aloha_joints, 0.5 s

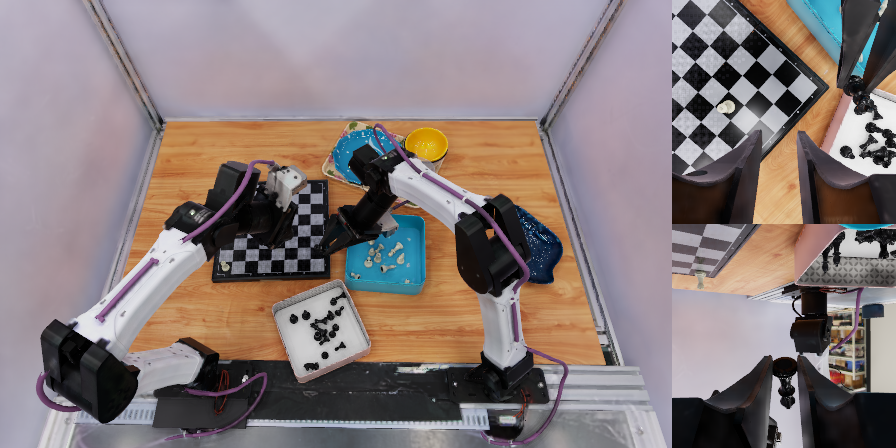R joints 35 119 99 -67 -41 94, 253 45 144, -36 55 -75, -84 -54 1, 18. L joints -27 68 61 -39 14 12, 265 134 198, 48 -52 -70, -71 -70 4, 25. Camera -169 11 958, 51 2 -86, 2 -100 -2
[-0.466, 1.184, 1.058, -0.680, 0.246, 0.211, 0.29, 0.617, 2.080, 1.720, -1.170, -0.724, 1.640, 0.21]

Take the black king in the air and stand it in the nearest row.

[-0.628, 1.066, 0.963, -0.545, 0.302, 0.234, 0.30, 0.617, 2.080, 1.720, -1.170, -0.724, 1.640, 0.00]
